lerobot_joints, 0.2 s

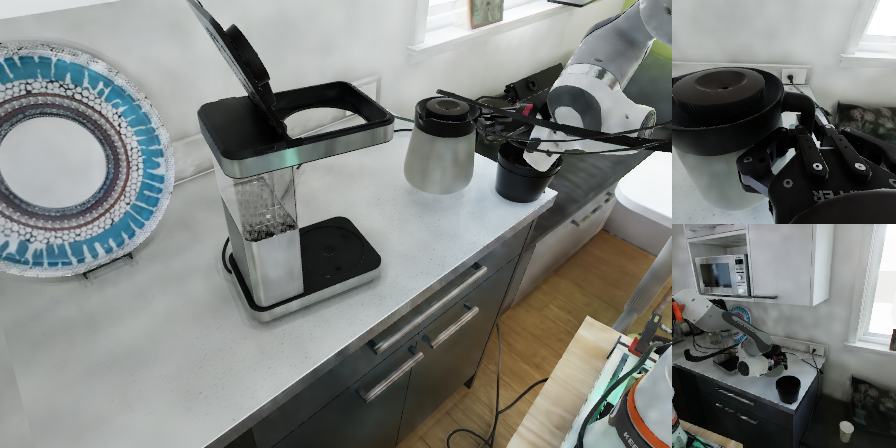R joints -11 5 -31 -135 130 140 31, 531 -372 365, 93 -19 -32, -18 -98 5, 18. Camera 127 490 810, 54 -54 -64, -71 -70 0
{"j1.pos": -10.9, "j2.pos": 4.7, "j3.pos": -31.1, "j4.pos": -134.9, "j5.pos": 130.0, "j6.pos": 139.5, "j7.pos": 31.0, "grip.pos": 20}

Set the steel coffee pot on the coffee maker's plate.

{"j1.pos": -11.0, "j2.pos": 4.9, "j3.pos": -31.2, "j4.pos": -134.6, "j5.pos": 130.1, "j6.pos": 139.4, "j7.pos": 30.9, "grip.pos": 0}
